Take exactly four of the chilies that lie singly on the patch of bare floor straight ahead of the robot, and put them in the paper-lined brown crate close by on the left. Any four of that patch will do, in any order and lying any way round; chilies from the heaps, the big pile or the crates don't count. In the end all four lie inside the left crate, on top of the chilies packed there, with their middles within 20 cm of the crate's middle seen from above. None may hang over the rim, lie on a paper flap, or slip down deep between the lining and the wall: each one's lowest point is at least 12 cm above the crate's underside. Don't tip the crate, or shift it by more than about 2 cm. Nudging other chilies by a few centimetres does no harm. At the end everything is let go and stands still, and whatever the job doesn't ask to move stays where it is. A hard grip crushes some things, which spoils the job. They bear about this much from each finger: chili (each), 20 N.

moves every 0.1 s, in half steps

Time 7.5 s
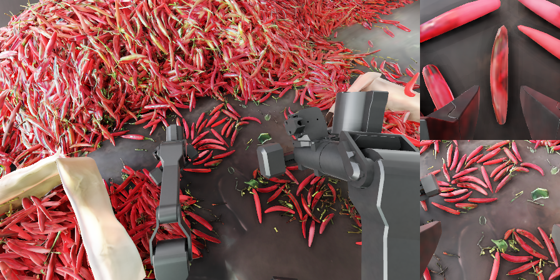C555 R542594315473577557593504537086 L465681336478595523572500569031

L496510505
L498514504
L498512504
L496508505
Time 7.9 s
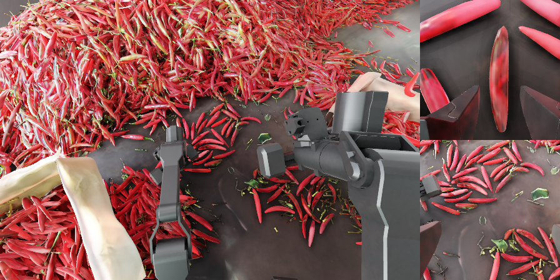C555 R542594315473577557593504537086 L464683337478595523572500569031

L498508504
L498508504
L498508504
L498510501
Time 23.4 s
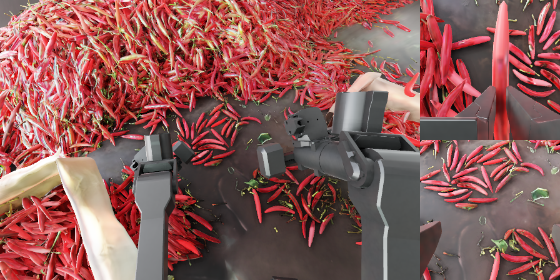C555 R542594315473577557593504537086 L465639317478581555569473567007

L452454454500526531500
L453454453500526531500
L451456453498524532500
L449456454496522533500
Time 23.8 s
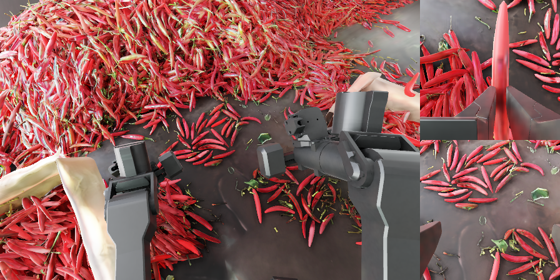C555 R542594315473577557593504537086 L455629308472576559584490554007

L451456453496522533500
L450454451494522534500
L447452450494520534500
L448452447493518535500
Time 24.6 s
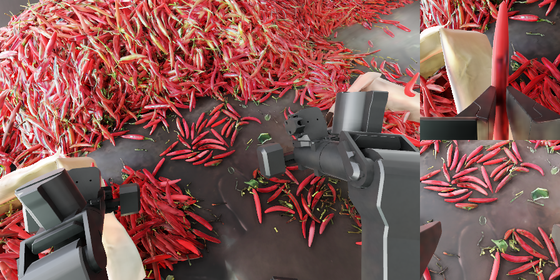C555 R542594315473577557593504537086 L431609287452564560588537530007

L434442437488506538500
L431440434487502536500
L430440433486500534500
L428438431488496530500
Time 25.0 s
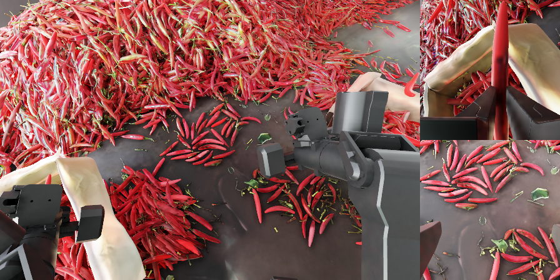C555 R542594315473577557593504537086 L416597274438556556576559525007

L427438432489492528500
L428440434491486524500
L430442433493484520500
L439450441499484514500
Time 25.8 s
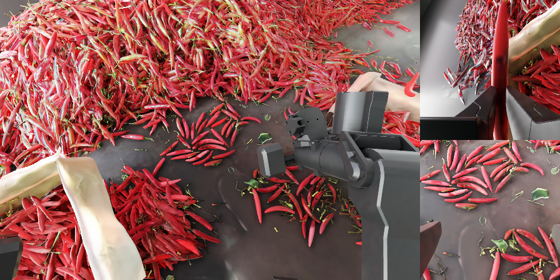C555 R542594315473577557593504537086 L396580255422545543560574531007

hold
hold
L486534504493502492500
L459620506474506471500
L442722500453512444500
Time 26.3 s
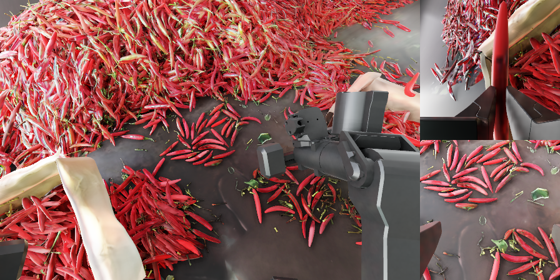C555 R542594315473577557593504537086 L392596255429559539569569521007

L452788482442518423500
L485788463448520417500
L515738454462518425500
L523648465479512450500
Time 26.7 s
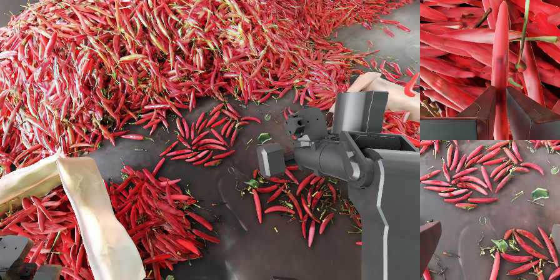C555 R542594315473577557593504537086 L391648247475595519596526494007

L513558483492506479500
L503510498
hold
hold
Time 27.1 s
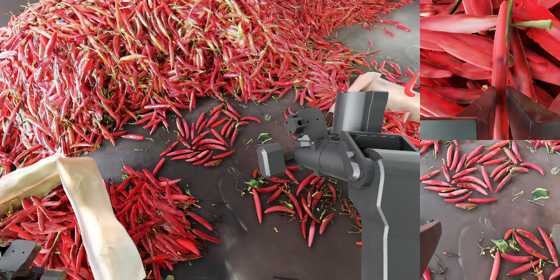C555 R542594315473577557593504537086 L392652246481596518597521493007

hold
hold
L500500500500500500528
L500500500500500500528
L498498501500500500515
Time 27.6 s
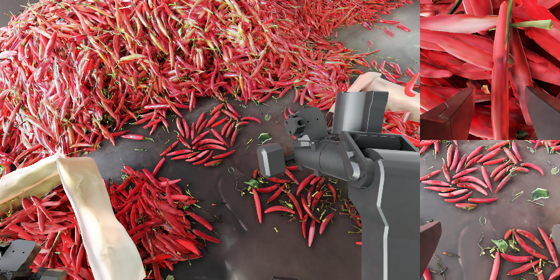C555 R542594315473577557593504537086 L392652246480596518597521493037

hold
L501480502503500505500
L499462503506500510500
L503434505509500515500
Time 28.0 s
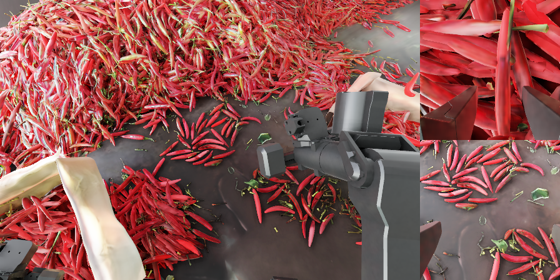C555 R542594315473577557593504537086 L392647246476595520596526493035

L508416509513502518500
L526410524516508519500
L539410537516512519500
L553420550515518517500
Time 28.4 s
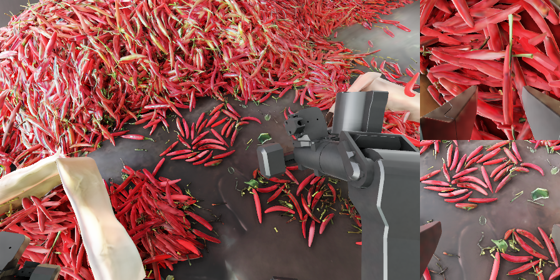C555 R542594315473577557593504537086 L397629252466588532592539490035

L561428555514522515500
L563436558513524513500
L566438561512524512500
L566442561511524510500
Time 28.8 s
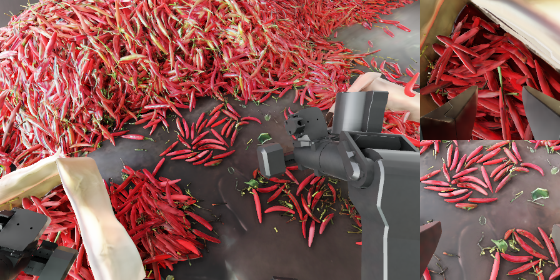C555 R542594315473577557593504537086 L410616265464582545585549479035

L566446561511524510500
L556454551510522508500
L548460541509518507500
L524480521504510502500
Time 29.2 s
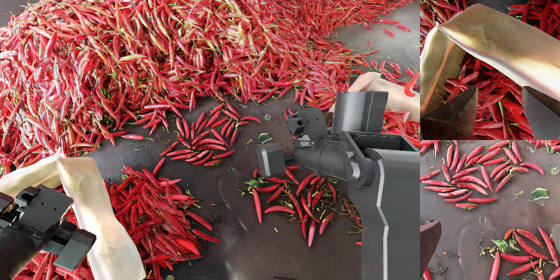C555 R542594315473577557593504537086 L420607275467577555579555471035

L509492507
hold
hold
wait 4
L501506513500502500500
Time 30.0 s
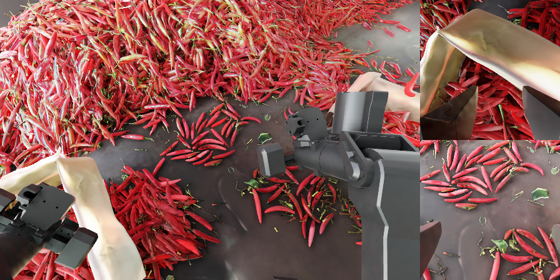C555 R542594315473577557593504537086 L421607275467577555579555471035

L510524552498512497500
L528554602496526493500
L554580649494538490500
L587604677492546486500
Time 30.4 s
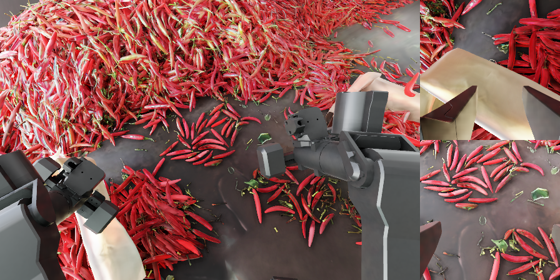C555 R542594315473577557593504537086 L429619298483580557574549454035

L627630690491552485500
L666650685488556484500
L696662665486556485500
L715662630487554487500
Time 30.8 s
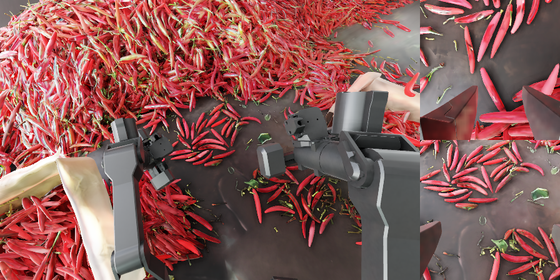C555 R542594315473577557593504537086 L464650332513585551555537425035

L713654592487550489500
L692636556488542491500
L647606529490532494500
L590564514495518496500
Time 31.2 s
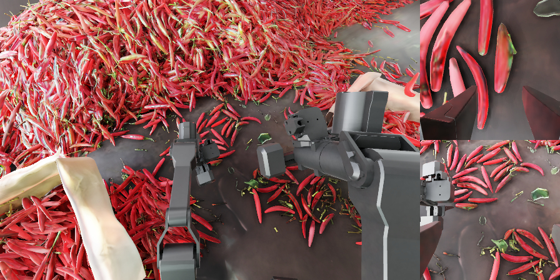C555 R542594315473577557593504537086 L499675341529588538534528410035

L535526505499508498500
L507506500
hold
hold
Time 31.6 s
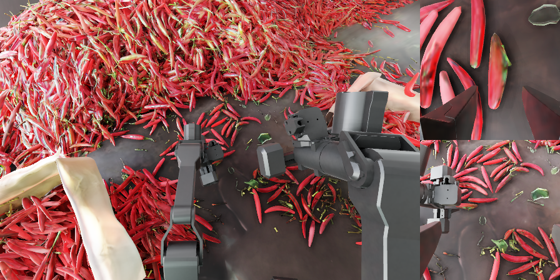C555 R542594315473577557593504537086 L502677342530587538533528410035

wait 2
L507520508
L512560521
L514570527
L506542515
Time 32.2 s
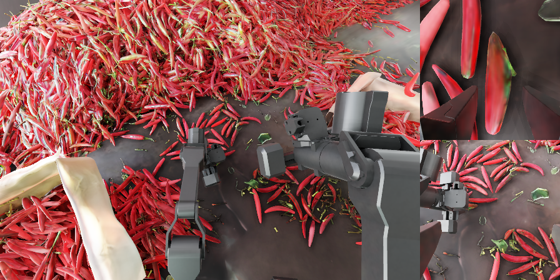C555 R542594315473577557593504537086 L504687345530588537532527409035

L502510503
L497496507
L498502504
hold
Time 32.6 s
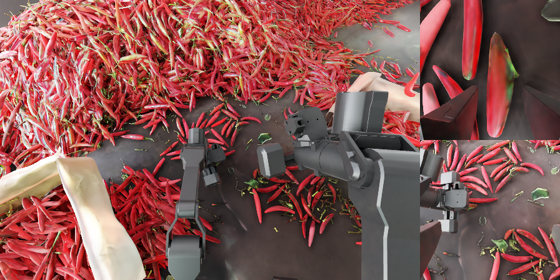C555 R542594315473577557593504537086 L504687345530587538532528410035

hold
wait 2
L500500500
L500498500
L500498500500498500477
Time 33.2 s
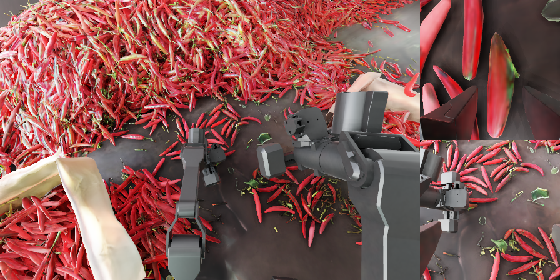C555 R542594315473577557593504537086 L504687345530587538533528410028

L500498500500498500477
L500498500500500500489
hold
L496478498
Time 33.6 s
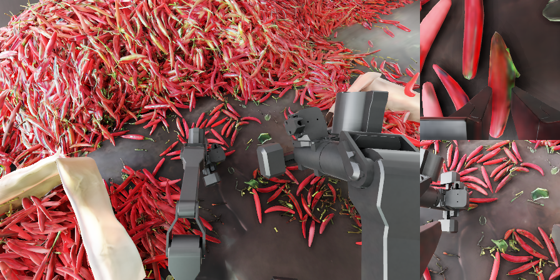C555 R542594315473577557593504537086 L504687345530588538533527410013

L496460498504500500500
L480434486510496501500
L465420477512492500500
L448416464512488500500
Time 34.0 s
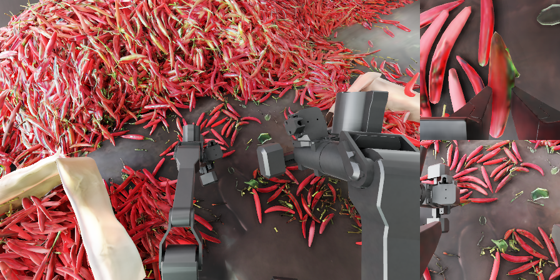C555 R542594315473577557593504537086 L499674342529585544536533413013

L436418455512486500500
L428426450512484500500
L428434445510484501500
L425434445510484501500
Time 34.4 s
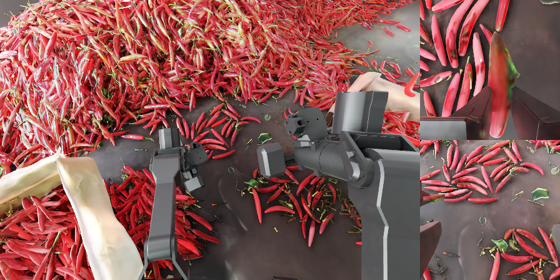C555 R542594315473577557593504537086 L485659332523582553545539420013

L427434444507482500500
L424434443508480502500
L424436443508480502500
L423438441508480502500
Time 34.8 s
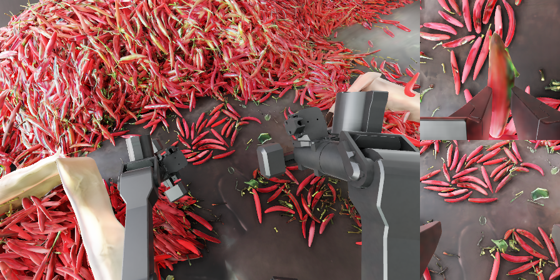C555 R542594315473577557593504537086 L469646321514579560555544429013

L423438441508478502500
L423438441508478502500
L423436441509478504500
L423440441508476505500
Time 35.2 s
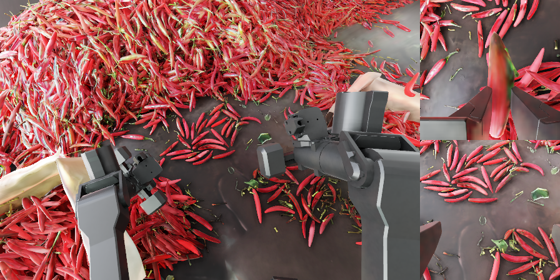C555 R542594315473577557593504537086 L453634310503575566565549442013

L423438441508476505500
L423438441507476503500
L425438440508476505500
L422438439508474505500
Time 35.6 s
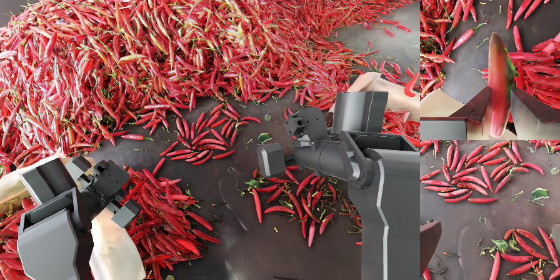C555 R542594315473577557593504537086 L437621299489572569572553456013

L422438439508474505500
L422438439508474505500
L423438441506476506500
L424442443506476506500
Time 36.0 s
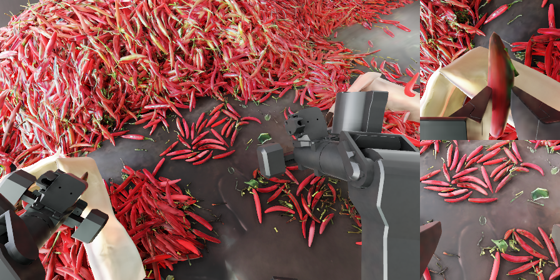C555 R542594315473577557593504537086 L420609287474568569577557472013

L426442442506476506500
L434450448504478507500
L446456456503482505500
L471476478501490502500
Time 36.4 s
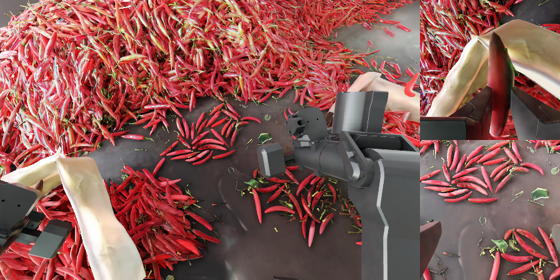C555 R542594315473577557593504537086 L408600278462565566578561485013

L491492493
hold
hold
hold
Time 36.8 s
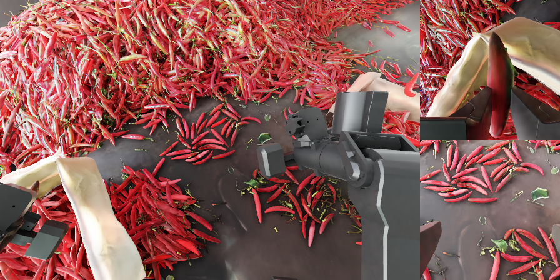C555 R542594315473577557593504537086 L407600278462565566578561485013

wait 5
L478530494496498493500
L426606474484488477500
L382694442473478458500
L375744412469474444500
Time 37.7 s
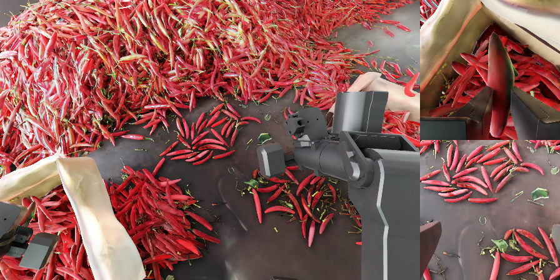C555 R542594315473577557593504537086 L392626269470579553590542487013

L405730399474476445500
L448654421485484463500
L484564465495494484500
L498510497
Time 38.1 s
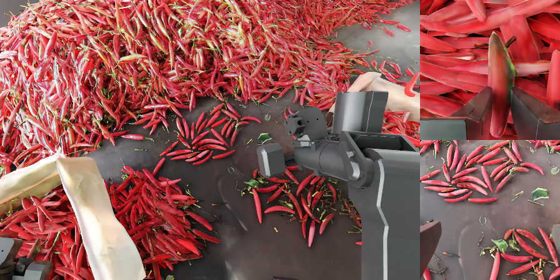C555 R542594315473577557593504537086 L383652256484589543598521494013

L501498502
hold
hold
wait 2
L500500500500500500517
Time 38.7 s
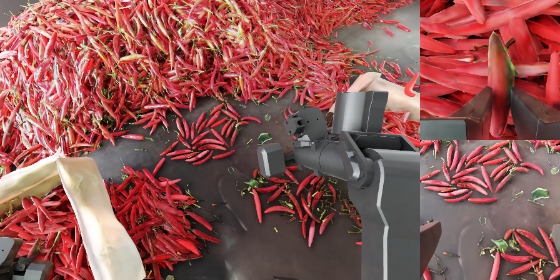C555 R542594315473577557593504537086 L383652256484589543598521493017

L500498500500500500517
L499498498500500500508
hold
L501480502500500504500
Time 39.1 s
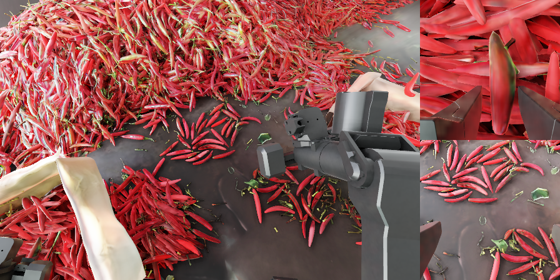C555 R542594315473577557593504537086 L383651256484589543598521493028

L502460503503500510500
L515434514507500512500
L530418526508500514500
L550420545511502510500
